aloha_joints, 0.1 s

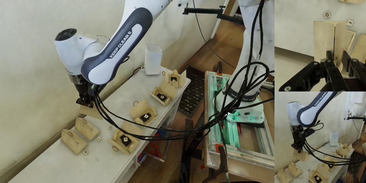R joints 11 37 9 -100 -9 136 29, 628 217 193, 0 -1 -100, 7 100 -1, 23. Camera 298 571 764, 19 -64 -75, -96 -29 0
[0.194, 0.645, 0.152, -1.743, -0.151, 2.366, 0.507, 0.26]

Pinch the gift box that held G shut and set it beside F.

[0.193, 0.719, 0.107, -1.705, -0.104, 2.407, 0.647, 0.00]
